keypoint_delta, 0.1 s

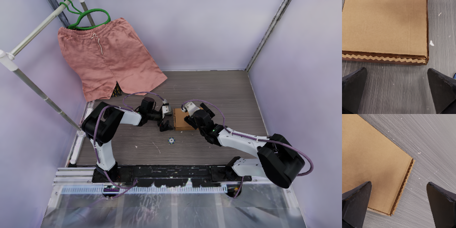R 158 757 425, -9 50 86, 72 -56 40, 77. L -9 823 418, 91 42 8, 10 -4 -99, 89. Camera 855, -1 87 49, 100 1 0

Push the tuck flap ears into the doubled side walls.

R483510523477474514513503499 L503509500500504510499497501
